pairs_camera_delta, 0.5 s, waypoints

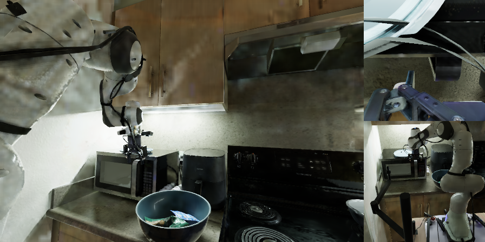R -259 240 819, 3 100 5, 92 -1 -38, 88. Camera 423, 2 -100 7

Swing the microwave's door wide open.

position x=+0 y=+1 z=-1 rotation rx=+0.4 ry=+0.5 rz=+0.0 grip=-40
